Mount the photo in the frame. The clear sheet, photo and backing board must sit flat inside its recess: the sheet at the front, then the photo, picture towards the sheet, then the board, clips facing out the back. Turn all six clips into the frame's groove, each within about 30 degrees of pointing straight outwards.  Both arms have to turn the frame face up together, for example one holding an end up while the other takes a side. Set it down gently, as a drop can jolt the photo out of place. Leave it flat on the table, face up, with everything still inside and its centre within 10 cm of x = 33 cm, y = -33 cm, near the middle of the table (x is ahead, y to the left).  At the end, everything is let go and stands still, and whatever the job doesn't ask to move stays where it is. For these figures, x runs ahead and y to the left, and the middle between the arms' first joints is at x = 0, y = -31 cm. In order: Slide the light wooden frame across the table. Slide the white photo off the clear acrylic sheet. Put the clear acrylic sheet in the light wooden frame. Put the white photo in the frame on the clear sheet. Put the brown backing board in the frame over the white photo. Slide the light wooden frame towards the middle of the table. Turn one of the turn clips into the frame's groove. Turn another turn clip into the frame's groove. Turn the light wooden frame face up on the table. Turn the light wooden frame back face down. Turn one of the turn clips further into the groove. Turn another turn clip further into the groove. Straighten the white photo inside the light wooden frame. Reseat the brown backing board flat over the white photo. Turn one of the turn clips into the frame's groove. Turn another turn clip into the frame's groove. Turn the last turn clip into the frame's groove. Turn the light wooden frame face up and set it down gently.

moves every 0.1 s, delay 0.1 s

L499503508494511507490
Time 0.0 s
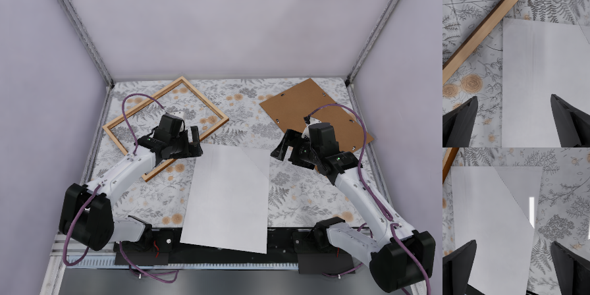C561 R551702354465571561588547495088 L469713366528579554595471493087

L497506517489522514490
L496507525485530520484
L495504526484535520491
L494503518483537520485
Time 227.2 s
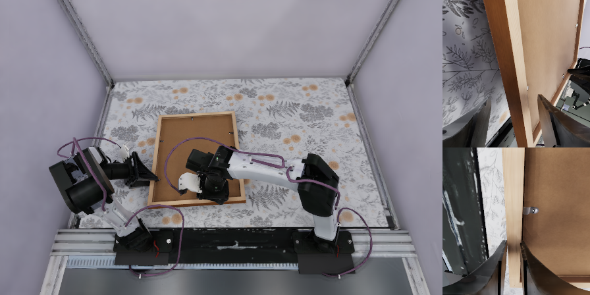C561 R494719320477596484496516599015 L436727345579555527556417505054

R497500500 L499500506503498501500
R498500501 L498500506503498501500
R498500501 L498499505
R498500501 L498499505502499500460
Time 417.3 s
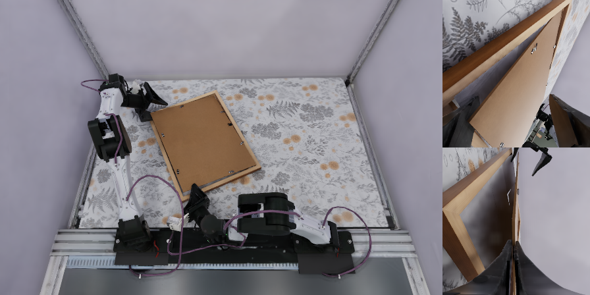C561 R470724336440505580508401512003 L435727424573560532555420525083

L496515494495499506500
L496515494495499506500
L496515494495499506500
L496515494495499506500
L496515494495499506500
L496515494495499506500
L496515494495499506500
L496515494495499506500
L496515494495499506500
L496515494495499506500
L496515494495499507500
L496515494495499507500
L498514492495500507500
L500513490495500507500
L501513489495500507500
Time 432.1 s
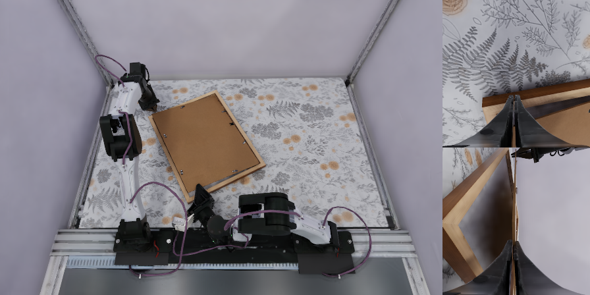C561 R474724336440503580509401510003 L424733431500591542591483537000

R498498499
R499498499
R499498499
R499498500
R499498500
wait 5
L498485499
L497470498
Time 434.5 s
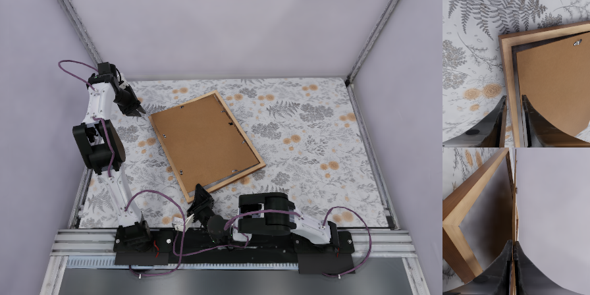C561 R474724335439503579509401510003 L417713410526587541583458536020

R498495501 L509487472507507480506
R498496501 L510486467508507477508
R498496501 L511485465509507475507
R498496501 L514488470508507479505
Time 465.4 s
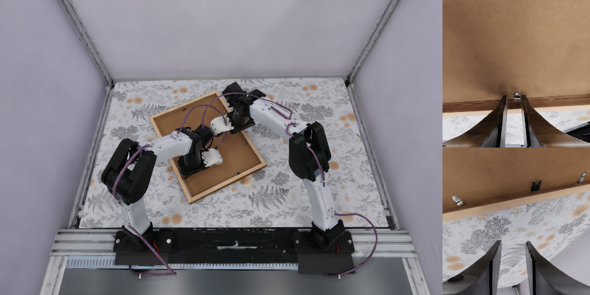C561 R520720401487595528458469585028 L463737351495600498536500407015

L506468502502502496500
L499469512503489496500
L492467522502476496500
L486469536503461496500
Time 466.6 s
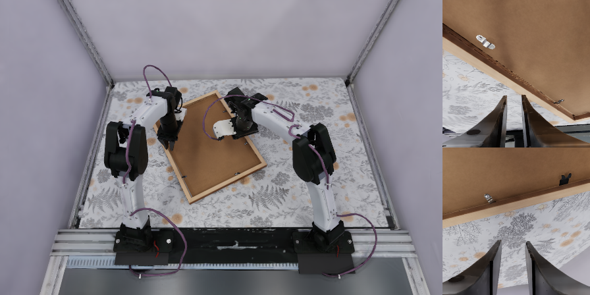C561 R524721388492598521473478594024 L445729382497600500599503488015

R495504428487531498500 L485485538501442496500
R484509431486531498500 L493497528500454496500
R475512433486529497500 L500509517500467496500
R466513436487528497500 L507507505500481496500
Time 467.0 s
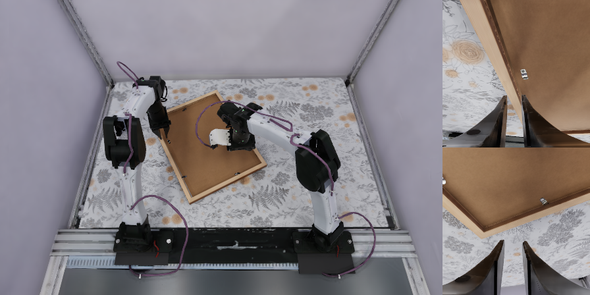C561 R520720369497599512498488599021 L437731392497600499594503535015

R461515438487526497500 L510500503501489496500
R468526455489521498500 L511493504503494496500
R478539470491516498500 L511491504503497496500
R491536484494510497500 L511491504503498496500
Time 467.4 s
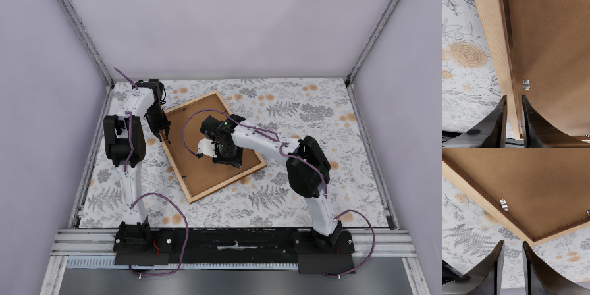C561 R510723354499600504517496598021 L437733392497600497591504542015

R496529492496506497500 L511491504503499497500
R496521495497503498500 L509491503503499497500
R495517497497501499500 L506491503503499498500
R496517496497500498500 L505491503
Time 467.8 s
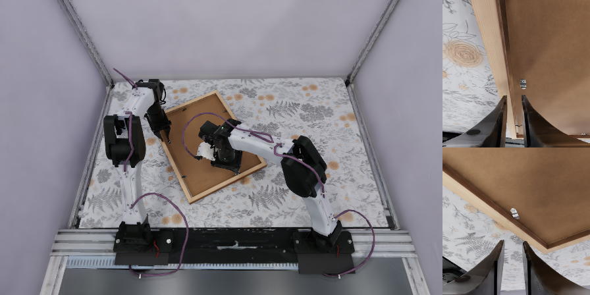C561 R511726353500600503523497597021 L439733392499600497590502543015

R497517496497500498500 L503492503
R497515496497500498500 L501492502
R497510497 L500492502
R498503497 L499492503
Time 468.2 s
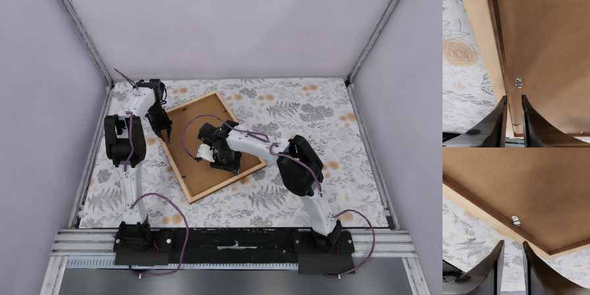C561 R510730353502600500523499597021 L440733392500600497590501544015

R498499499 L499494502
R499498500 L499498501
hold
R500498501
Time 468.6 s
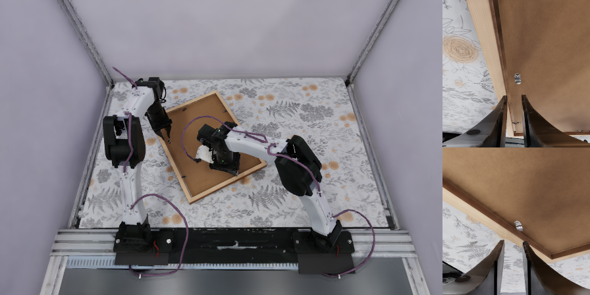C561 R509731352502600500523500597021 L440731393500600499590500544015

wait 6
R502500504500512500500 L500502500499497500500
R503501509500525500500 L501504499499493500500
R504503513500536501505 L502505499499490500500
R505505515500543500505 L502506498499488500500
R507505512499534500505 L501506497499490500500
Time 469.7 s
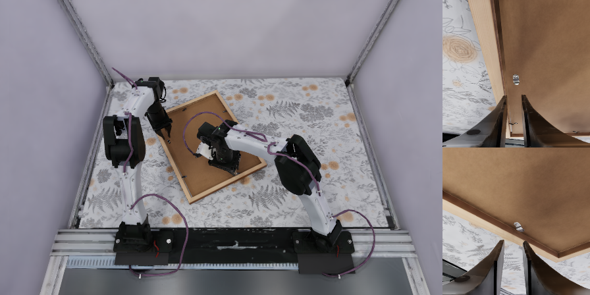C561 R510731355501600500550499587025 L440731393500600500587500550015

R504504507499523500500 L500506496499493500500
R502502503500512500500 L500504495499495500500
R500501501500506500500 L500503496499497500500
R500507502500503500500 L500508496
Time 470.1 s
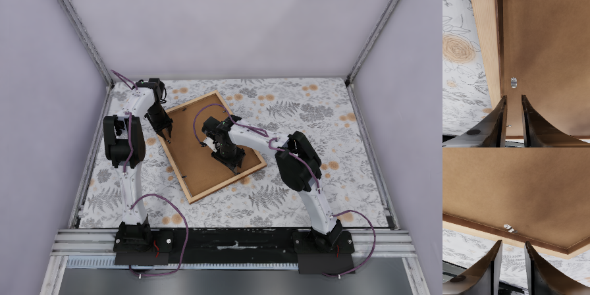C561 R511732356501600500561499579026 L441732393500600500585500553015

R500513502 L499513496
R501513502 L499513496
R501512501 L499509497
R504512498 L500508498
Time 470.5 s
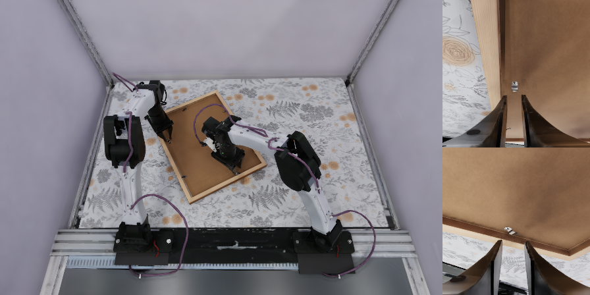C561 R510732356500600500562499579026 L441735393500600500585500553015

R505514496 L500510498
R506518496 L500514497
R504520497 L499516497
R503516499 L499515496
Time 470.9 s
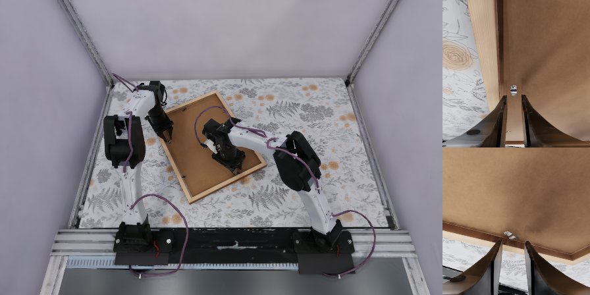C561 R511735356501600500562499579026 L441736393500600501585499553015

R503513498 L499513496
R503510498 L500510496
R504509498 L500509496
R504509498 L500509496497499500500
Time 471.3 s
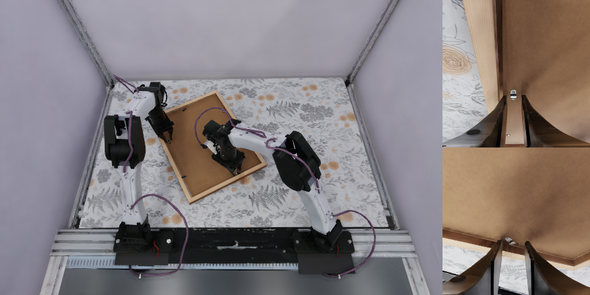C561 R511736356500600501562499579026 L441737393500600502585499553015

R504509497 L499509495497499500500
R504507498 L499508495497499500500
R504506498 L499508496497500500500
R504506497 L500506497
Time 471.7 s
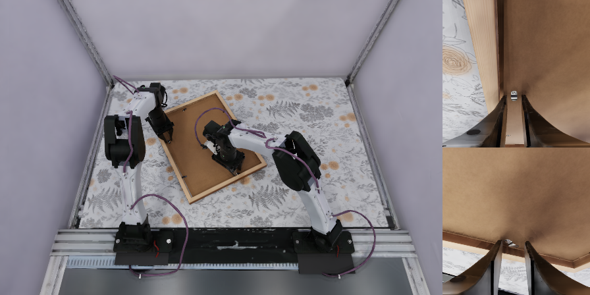C561 R511737356500600501562499579026 L441738393500600501584499554015

R504505498 L500505498
R504505497 L500505498
R504505497 L500504498
R504505497 L500504498
R504505497 L500504499
R504505498 L500504499
R504505497 L500504499
R504505498 L500504500
R504505497 L500503500
R504505497 L500503499
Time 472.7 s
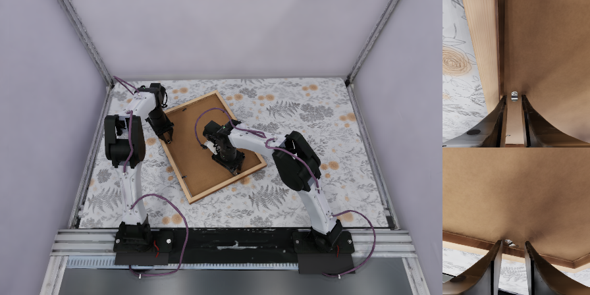C561 R511737356500600501562499579026 L441738393500600500584500554015

R504505497 L500503499
R504505497 L500503499
R504505497 L500503499
R504505498 L500503499
R504505497 L500503499
R503505496498500498490 L500503499499500500485
R503505495498500498490 L500503499499500500485
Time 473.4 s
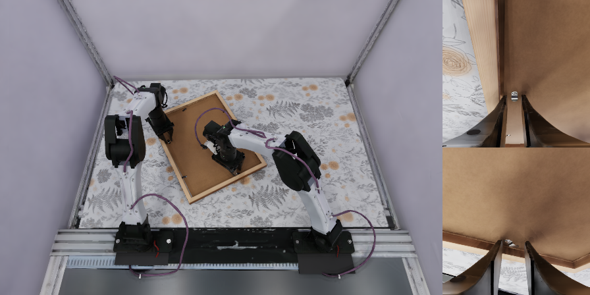C561 R511737356500600501562500579025 L441738393501600500584499554010

R502505494499500498485 L500503499499500501491
R502505494499500497491 L499503499499500501493
R502505494499502497491 L500503499499514501493
R502505493499503498500 L500502500500528501493
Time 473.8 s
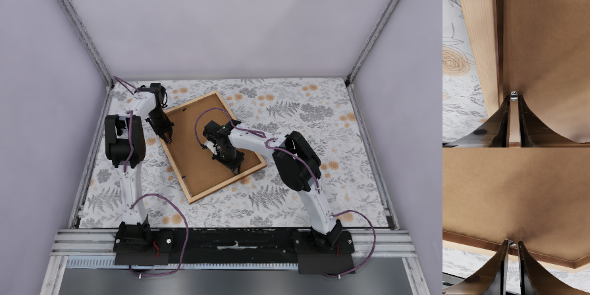C561 R511737356500600501562500578011 L441738393501600500585499553007

R501506493499504498490 L500502500500541501493
R501506493499505498492 L500502501500548502493
R502505492498504498493 L501502501501552502493
R502505492498503498493 L502501502501554502493
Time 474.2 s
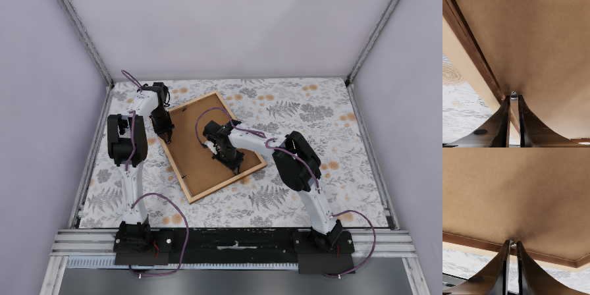C561 R510737356500600502565499576008 L441738393501600498598499519007

R502505492498502498493 L502502502501555501493
R502505492498502498493 L502502502501555501493
R502505492498501498493 L503502502501555501493
R502505492497501498493 L503502502501555501493
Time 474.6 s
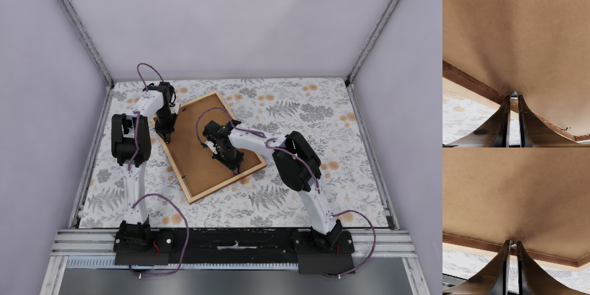C561 R511737356500600502566499575008 L441738393500600498596500471007

R502505492497501498493 L503502502501555501493
R501505492497501498493 L504502501501555501493
R501505492 L504502501501555500493
R500505493 L505502501501555499493
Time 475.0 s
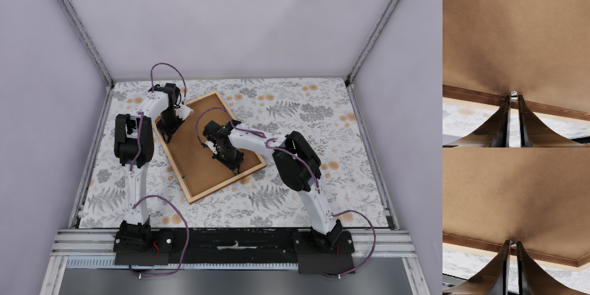C561 R511737356500600502566499575008 L442738393498600498571500429007

R500505493 L505502501501541499493
R500505493 L505501501501527498493
R500505493 L505501501501515498493
R500505493 L505501501502509497493
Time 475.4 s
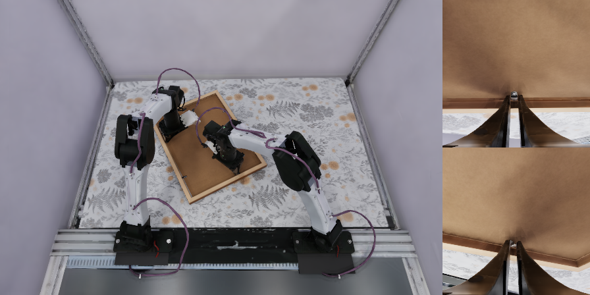C561 R511737356500600502566499575008 L442738393496600497546500411007

R500505493 L505501501502506497493
R500505493 L505501501502505497493
R500505493 L505501501502503497493
R500505493 L505501501502503497493
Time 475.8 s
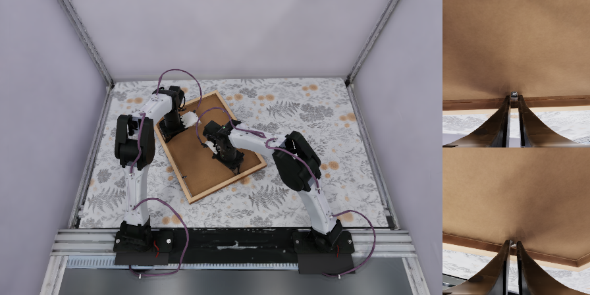C561 R511737356500600502566499575008 L442738393496600497544499410007

R500505493 L505501501502503497493
R500505493 L505501501502503497493
R500505493 L505501501502503497493
R500505493 L505501501502503497493
R500505493 L505501501502503497493
R500505493 L505501501502502497493
R500505493 L505501501502502497493
R502505496498510499493 L505501501502502497493
R503505499499520499493 L505501501502502497493
R504505499499529499493 L505501501502502497493
R505505499498534500494 L505501501502502497493
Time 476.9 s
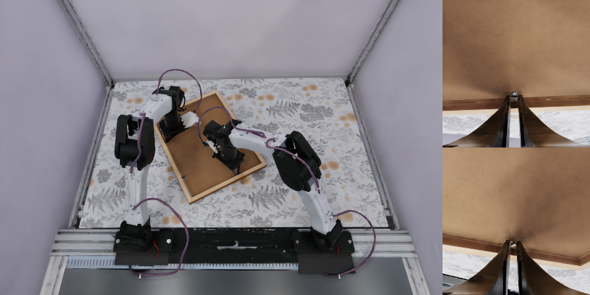C561 R511737356500600502574498568008 L442738393496600497543499410007

R505506498498536499494 L505501501502502497493
R505506496498537499494 L505501501502502497493
R505506495497537499500 L505501501502502497493
R506505494497537499500 L505501501502502497493
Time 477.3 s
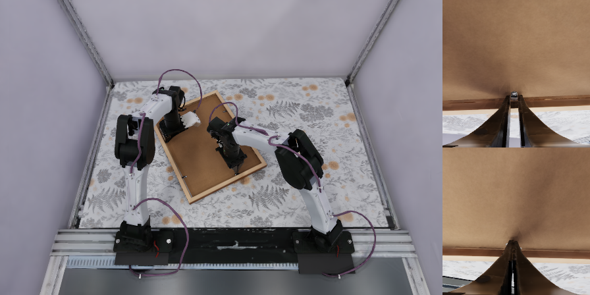C561 R511737358499600503592499540000 L442738393496600497543499410007

R505504492496527498500 L505501501502502497493
R500500500500500500500 L505501501502502497493
R500500500500500500500 L505501501502502497493
L505501501502502497493
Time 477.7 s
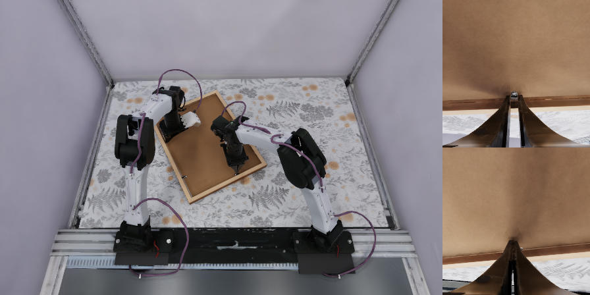C561 R512737358499600503597500525000 L442738393496600497543500410007

L505501501502502497493
L505501501502502497493
L505501501502502497493
R501496499 L505501501502502497493
R501491498 L505501501502502497493
R500491498500486499500 L505501501502502497493
R499491498500472499500 L505501501502502497493
R499491497500459499500 L505501501502502497493
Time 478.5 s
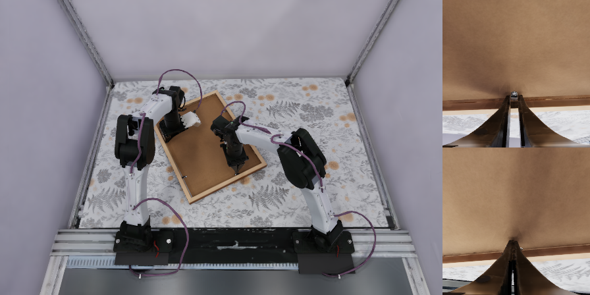C561 R512737358499600503595500530000 L442738393496600497543500410007

R498491497500450498500 L505501501502502497493
R498491497500447498500 L505501501502502497493
R499492497499445497500 L505501501502502497493
R500491497499445496500 L505501501502502497493
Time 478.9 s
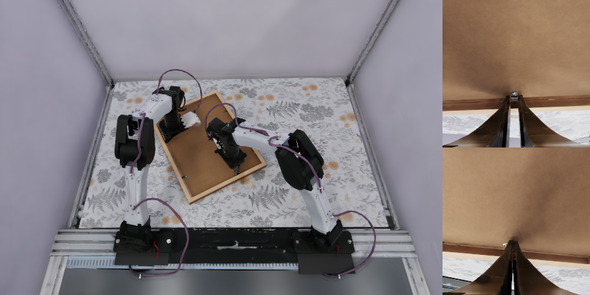C561 R511737357498600503573499568000 L442738393496600497543500410007

R501491497499444496500 L505501501502502497493
R502491497499444496500 L505501501502502497493
R501491498499444496500 L505501501502502497493
R503491499499459497500 L505501501502502497493
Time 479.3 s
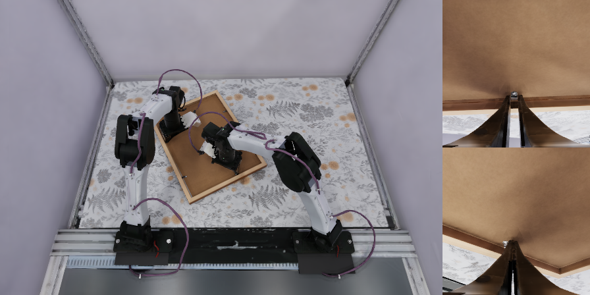C561 R510737356498600501532499595000 L442738393496600497543500410007

R504492500500473497500 L505501501502502497493
R504497501500485498500 L505501501502502497493
R503502501500491499500 L505501501502502497493
R502502501501494499500 L505501501502502497493
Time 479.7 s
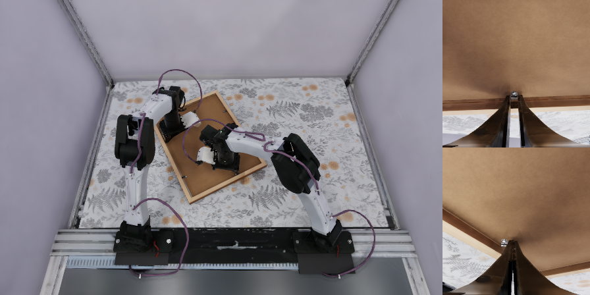C561 R510737356499600500513500599000 L442738393496600498543500410007

R502501500501495499500 L505501501502502497493
R503501500500496499500 L505501501502502497493
R503501500500497499500 L505501501502502497493
R503500500500497499500 L505501501502502497493
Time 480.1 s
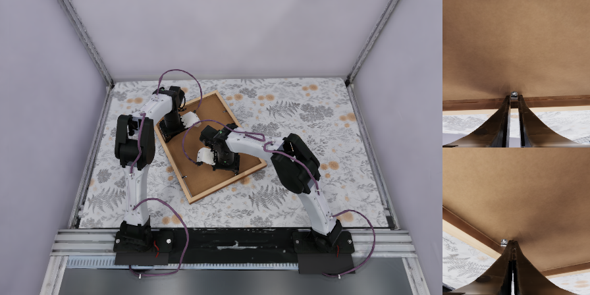C561 R510737356500600500512500599000 L442738393496600498543500410007

R503500500500497499500 L505501501502502497493
R503501500500497499500 L505501501502502497493
R503500500500497499500 L505501501502502497493
R503500500500497498500 L505501501502502497493
R504500500500497498500 L505501501502502497493
R503500500501497499500 L505501501502502497493
R502500500501497499500 L505501501502502497493
R503501500 L505501501502502497493
R503501500500497499500 L505501501502502497493
R505500498500501499500 L505501501502502497493
R506500496500505499500 L505501501502502497493
R506500495500519499500 L505501501502502497493
R506500494499532499500 L505501501502502497493
R506500494499545499500 L505501501502502497493
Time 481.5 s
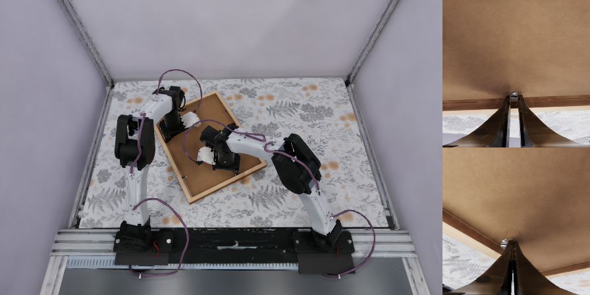C561 R510737356500600503526497597000 L442738393496600498543500410007

R505500493497553500500 L505501501502502497493
R504500491496558500500 L505501501502502497493
R503500490495560500500 L505501501502502497493
R503500489495545500500 L505501501502502496493
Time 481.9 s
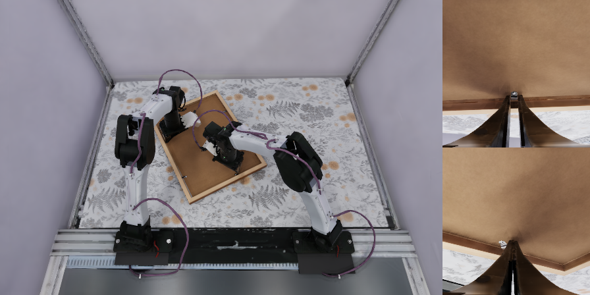C561 R512737357499600505565497576000 L442738393496600498543500410007

R501500488495529499500 L505501501502502496493
R500500487495515499500 L505501501502502496493
R500500487495508499500 L505501501502502496493
R500500487495505500500 L505501501502502496493
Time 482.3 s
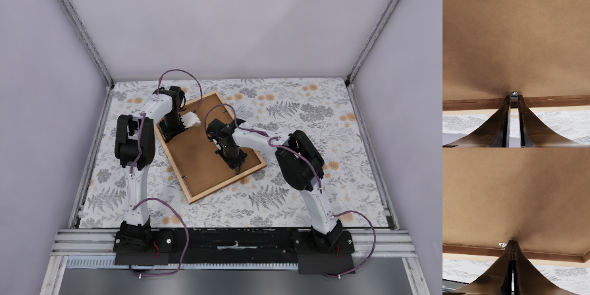C561 R512737358501600505581496559000 L442738393496600498543500410007

R500500487494503500500 L505501501502502496493
R499500487494502500500 L506501501502502496493
R499500487494502500500 L506501501502502496493
R500500487494501500500 L506501501502502496493
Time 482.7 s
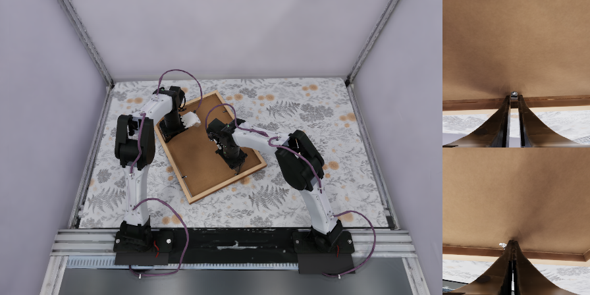C561 R512737358501600505582496558000 L442738393496600498543500410007

R500500487494501500500 L505501501502502496493
R499500487494501500500 L505501501502502496493
R499500487494501500500 L505501501502502496493
R500500487494501500500 L505501501502502496493
R500500487494501500500 L505501501502502497493
R500500487494501500500 L505501501502502496493
R501498492495489499500 L505501501502502496493
R502496498495477499500 L505501501502502496493
R500487497495462499514 L506501501502502496493
R498480496496452498508 L506501501502502496493
R500480493498447497513 L505501501502502496493
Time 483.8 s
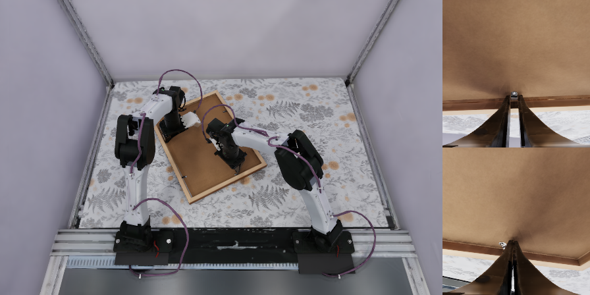C561 R512737358499600503567498574011 L442738393496600497542500409007

R500481488499445497500 L505501501502501496493
R502484489500444498513 L505501501502502496493
R503484492501445500509 L506501501502502496493
R506483490501446500515 L506501501502502496493
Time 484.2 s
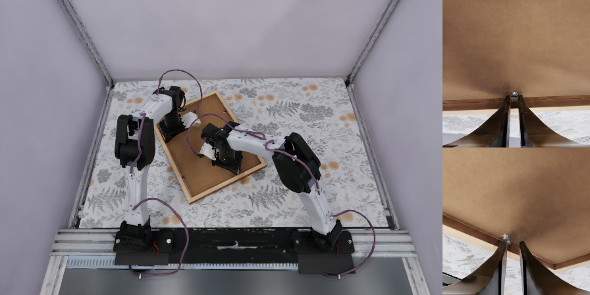C561 R511736356500600501525499597020 L442738393496600497542500409007

R508481486500446499509 L505501501502502496493
R511481483500446497515 L505501501502501496493
R513482480499446495509 L505501502502501497493
R514483483498459495507 L506501502502502496493
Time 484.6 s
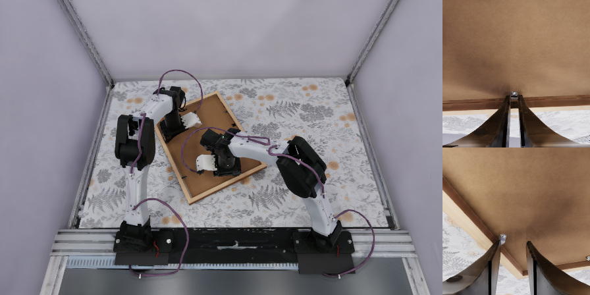C561 R509735354495600505477494597035 L443738392496600497542499409007

R515485485497474494500 L504501503503501496493
R515486488497486494500 L504501504503501496493
R515486489497492494500 L504501504503501496493
R514493489497495495500 L504501504503501496493
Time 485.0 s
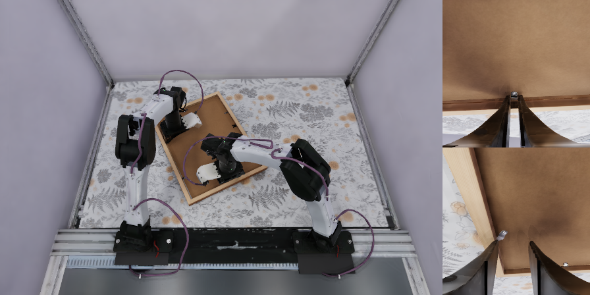C561 R510735353496600504458495591036 L443738392496600497541499409007

R514500489497496495500 L504501504503501497493
R513507489497497495500 L504501504503501497493
R513514489497498495500 L504501504503501496493
R512512488496499495500 L503501504503501496493
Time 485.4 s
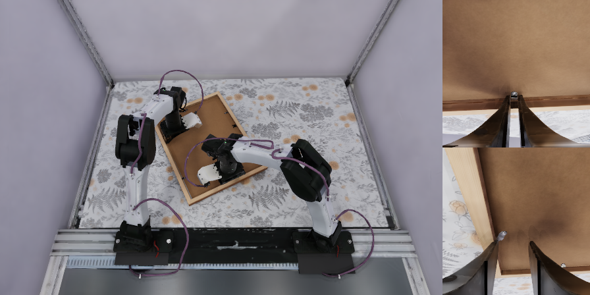C561 R510736353496600505455493589036 L443738392496600497541499409007

R512509488495499495500 L503501504503501496493
R512509487495499494500 L504501504503501496493
R512508487495499494500 L504501504503501496493
R512508487495499494500 L504501504503501497493
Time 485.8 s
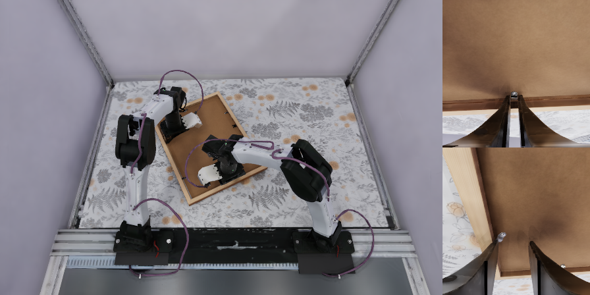C561 R510736353495600506456492589036 L443738392496600497541499409007

R512509487495499494500 L504501504503501497493
R512509487495499494500 L503501504503501496493
R512508487495499494500 L503501504503501496493
R512508487495499494500 L504501504503501496493
R512508487495499494500 L504501504503501497493
R512508487495499494500 L504501504503501497493
R512508487495499494500 L503501504503501496493
R512508487495499494500 L504501504503501496493
R507503493495499494500 L504501504503501496493
R502498499495499494500 L503501504503501497493
R503485499495499494500 L504501504503501496493
R504472499495499495500 L504501504503501496493
